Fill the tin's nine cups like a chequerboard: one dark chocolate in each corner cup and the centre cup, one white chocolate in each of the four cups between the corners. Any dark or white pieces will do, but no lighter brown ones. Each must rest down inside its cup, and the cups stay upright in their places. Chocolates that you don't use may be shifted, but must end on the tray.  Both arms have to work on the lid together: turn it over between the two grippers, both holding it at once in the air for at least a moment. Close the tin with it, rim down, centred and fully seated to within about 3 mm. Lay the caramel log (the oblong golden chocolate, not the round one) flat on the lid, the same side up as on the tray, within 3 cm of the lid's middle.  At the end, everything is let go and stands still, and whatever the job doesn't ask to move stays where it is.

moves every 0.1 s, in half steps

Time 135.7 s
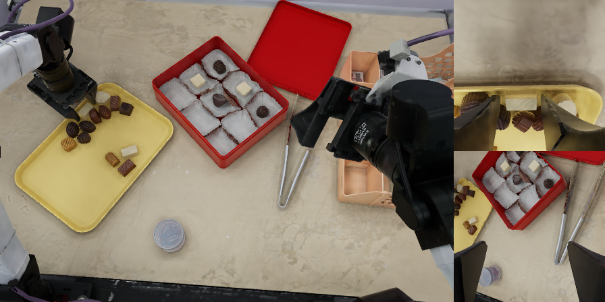C567 R541640319471554579589547501086 L419700362484598512561501579046

hold
hold
L500500500498500500461
L500500500498500500461
L500500500498500500473
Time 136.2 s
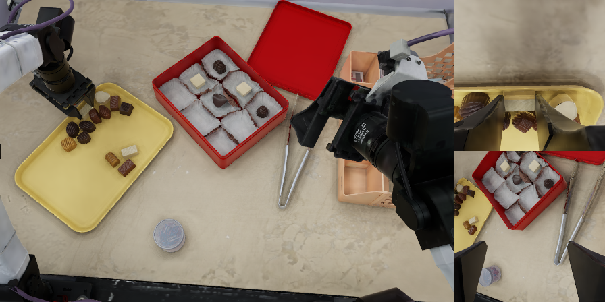C567 R541640319471554579589547501086 L419700362484598511561501579034

L500498500498500500474
L500498500498500500474
L500498502498500500474
L500462502508500499490
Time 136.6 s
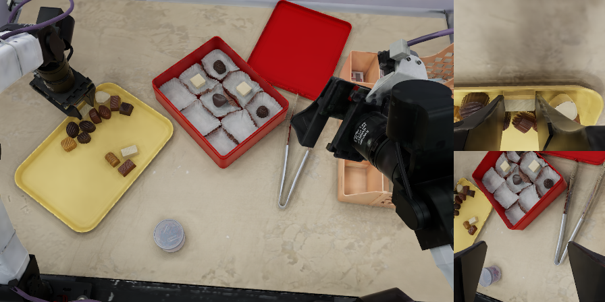C567 R541640319471554579589547501086 L419700362484598511561501579034

L500428504518500498490
L510386503518506498490
L518348502518514498490
L539350504514528501490
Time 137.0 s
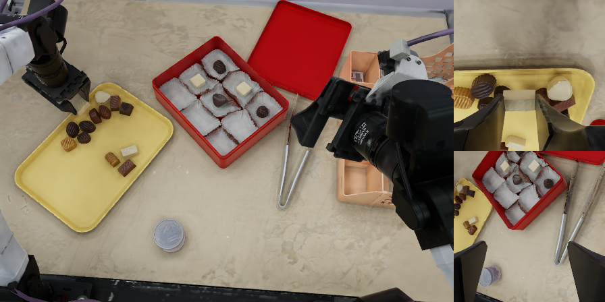C567 R541640319471554579589547501086 L419690361484598514561498579034

L557370507512542501490
L574410493508554503490
L581440484504560504490
L579454487504560504490
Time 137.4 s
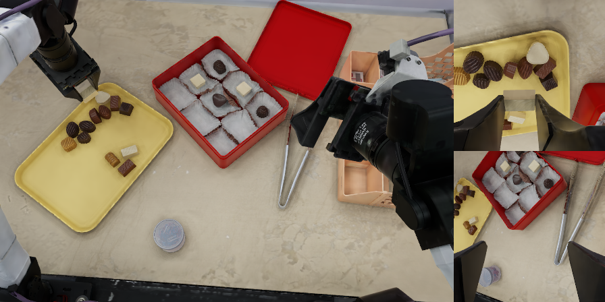C567 R541640319471554579589547501086 L429680361486597518577499564034

L576454497510560501490
L577456505512560501490
L579466505512562501490
L581466508512562501490
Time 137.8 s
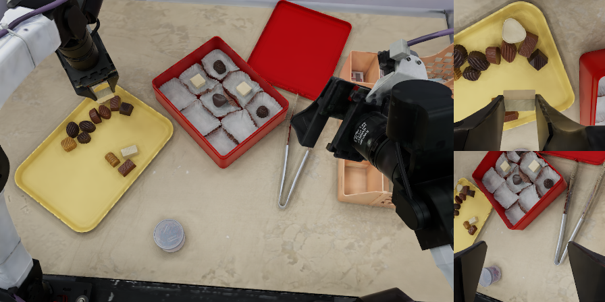C567 R541640319471554579589547501086 L437678360489597521589500545034

L581472508512562501490
L581476510512562499490
L581484508510562499490
L583486510510562499490
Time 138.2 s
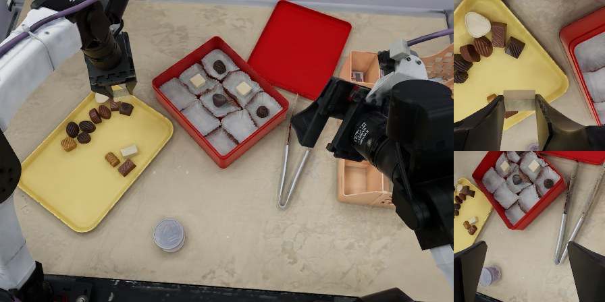C567 R541640319471554579589547501086 L448677359495597524599501517034

L586484512512562499490
L587482512512562499490
L587480512512562499490
L587480512512562497490
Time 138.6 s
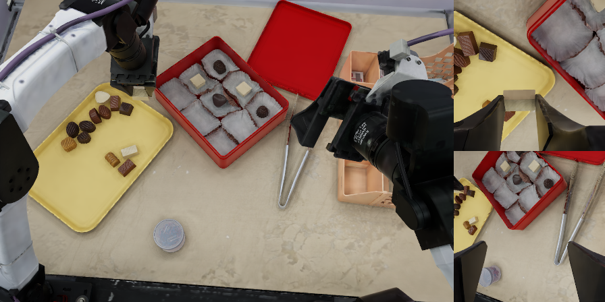C567 R541640319471554579589547501086 L459677360501596526599502490034

L587482508510564497490
L587484502510564499490
L586484500508564499490
L586484498508564499490
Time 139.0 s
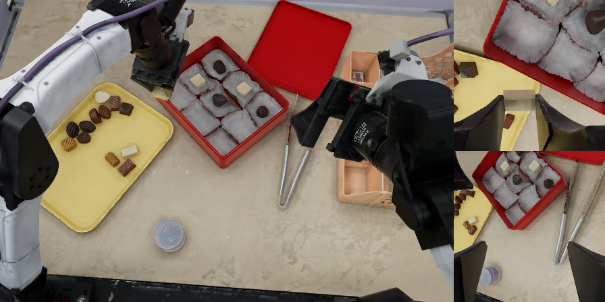C567 R541640319471554579589547501086 L470677360507596527593503464034

L586484498508564499490
L584486496506562499490
L580488494506560499490
L564488494504548498490
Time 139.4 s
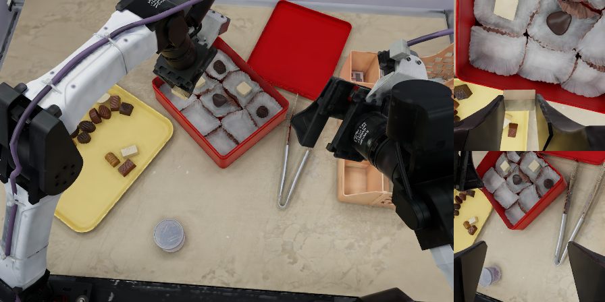C567 R541640319471554579589547501086 L481677361512596525581505441034

L553494491502542500490
L547496492502538500490
L546496496502534498490
L543496492502530498490
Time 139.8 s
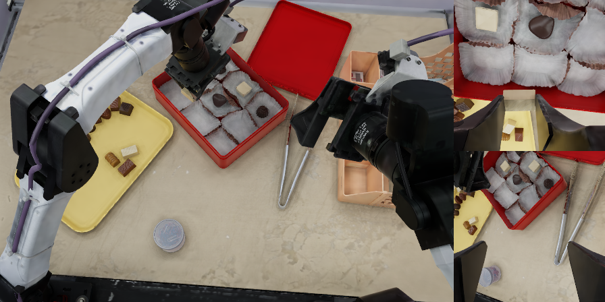C567 R541640319471554579589547501086 L485679360513597522572506431034

L535496491502524496490
L529496493502518496490
L528498493502516496490
L528504495500514496490
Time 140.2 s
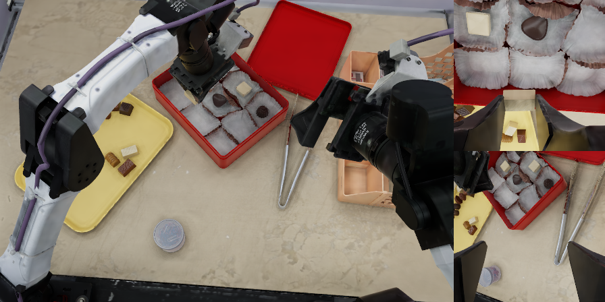C567 R541640319471554579589547501086 L486681360513597520568506427034

L530506495500514496490
L530498495501514494490
L528490495501512494490
L528484495503510492490
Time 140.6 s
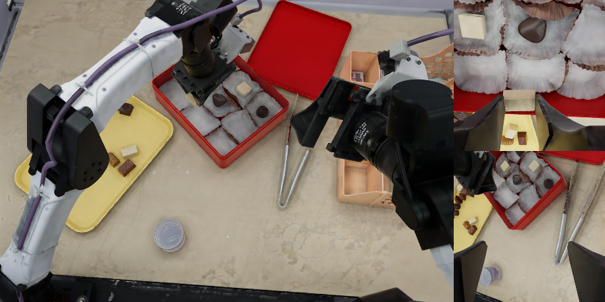C567 R541640319471554579589547501086 L487683360512598518567506426034

L526482496503510492490
L526486496503510494490
L526486496503510494490
L524484498503508494490
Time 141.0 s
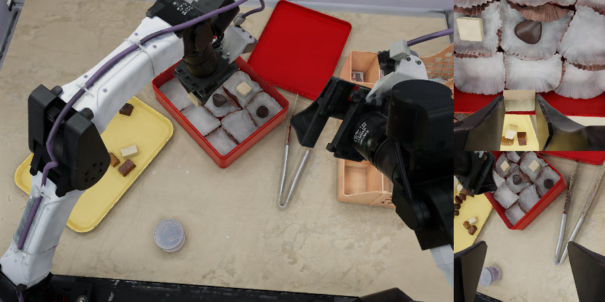C567 R541640319471554579589547501086 L488682359514597519565505424034

L518488498503506494490
L506494501
hold
L498498504
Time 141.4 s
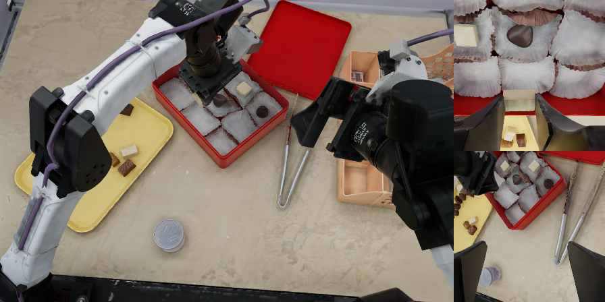C567 R541640319471554579589547501086 L490681359516597519563505422034

L498498504
L496500502
L496500500
L494498501
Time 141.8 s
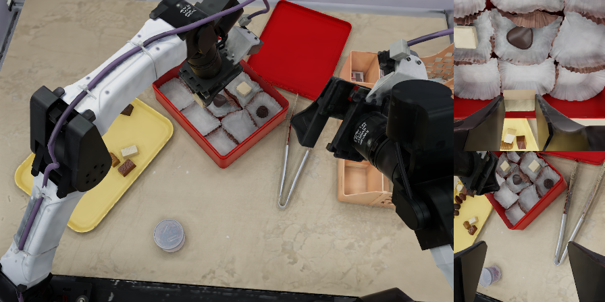C567 R541640319471554579589547501086 L490683359516597518563505422034

L496492502
L498488502
L500488502
L500490500
L500490500
L500490500
L500492500
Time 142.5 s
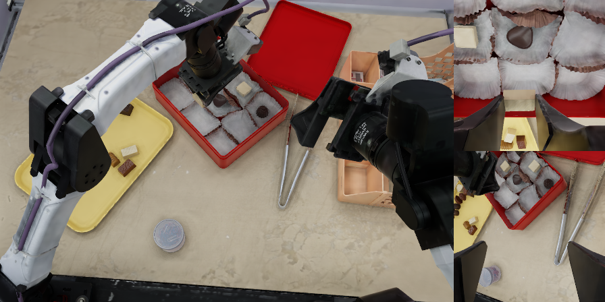C567 R541640319471554579589547501086 L490682359516597519563505422034

L498496500
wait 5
L498532498495500507490
L496556496489500509490
L496564496489500511490
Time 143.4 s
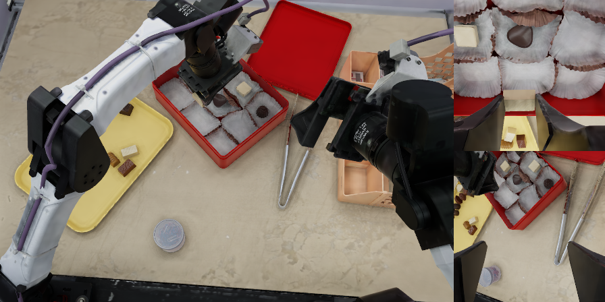C567 R541640319471554579589547501086 L490682359516597519563505422034

L493580495485500513490
L493588491483500514490
L491586493483500514490
L493576493485500513490
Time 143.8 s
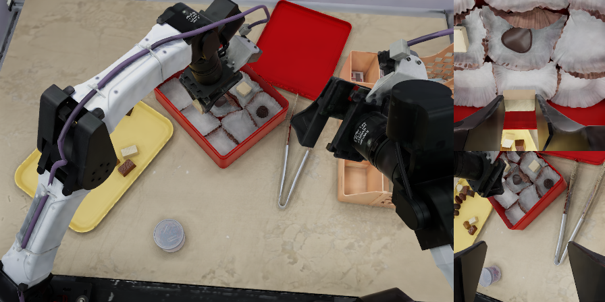C567 R541640319471554579589547501086 L490689358512598514563503422034

L493568493487500511490
L495554492491500509490
L493546495491500509490
L493546495491500509490
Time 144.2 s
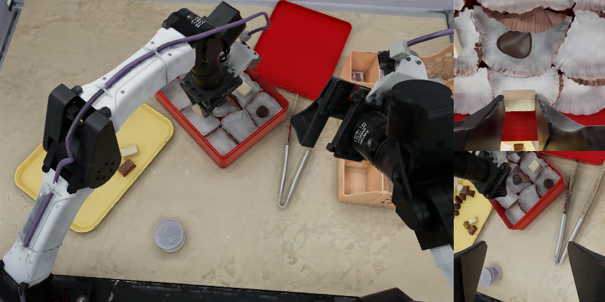C567 R541640319471554579589547501086 L489693358511599512563503422034

L493550495491500509490
L493554493489500509490
L493552493491500509490
L493546495491500509490
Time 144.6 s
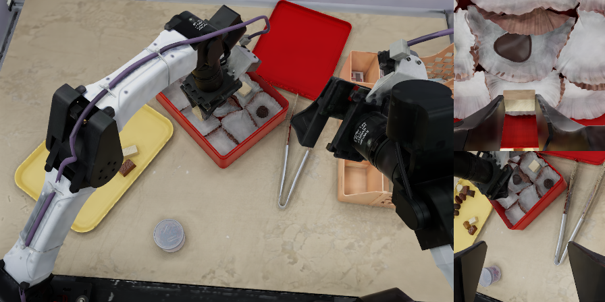C567 R541640319471554579589547501086 L489695357509599511563502422034

L493542495493500507490
L493540495493500507490
L495538494493500507490
L495538494493500507490
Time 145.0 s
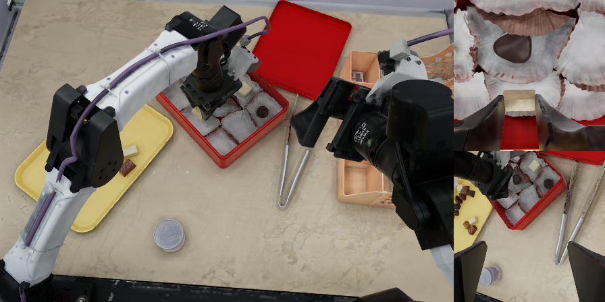C567 R541640319471554579589547501086 L489695357509599510563502422034

L495538494493500507490
L495534494493500507490
L496520498496500504490
hold
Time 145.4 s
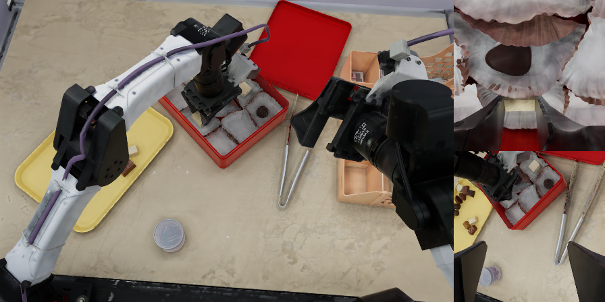C567 R541640319471554579589547501086 L489701356506600507563501422034

L498496500
L500496500
hold
hold
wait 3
